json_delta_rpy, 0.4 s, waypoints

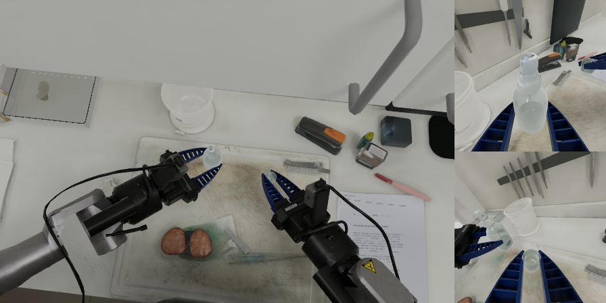R 375 -92 147, 74 63 -26, 52 -77 -37, 21. L 407 44 130, 62 -74 -27, -76 -65 1, 41. Camera 161 -22 986, 30 3 -95, 12 -99 0

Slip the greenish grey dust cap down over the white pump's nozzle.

{"right": {"position": {"x": 4.6, "y": 31.4, "z": 41.0}, "rotation": {"roll": 18.1, "pitch": 9.7, "yaw": -1.1}, "grip": 0.10}, "left": {"position": {"x": -0.1, "y": 0.5, "z": 40.4}, "rotation": {"roll": 0.1, "pitch": 0.0, "yaw": 0.0}, "grip": 0.30}}
